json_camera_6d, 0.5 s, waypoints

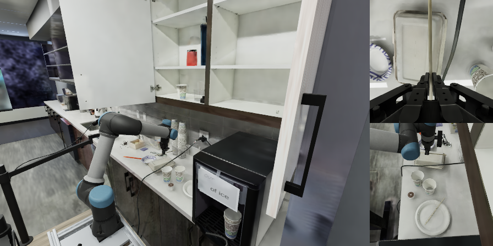R -188 258 1532, -14 92 37, 62 37 -69, 5. Camera 890, 0 -96 -29
{"arm": {"position": [-0.188, 0.258, 1.532], "rotation": [0.771, -0.130, 0.623, 0.621, 0.371, -0.691], "gripper": 0.005}}

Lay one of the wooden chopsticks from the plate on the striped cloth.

{"arm": {"position": [-0.352, 0.296, 1.700], "rotation": [0.403, -0.255, 0.879, 0.886, 0.351, -0.304], "gripper": 0.000}}
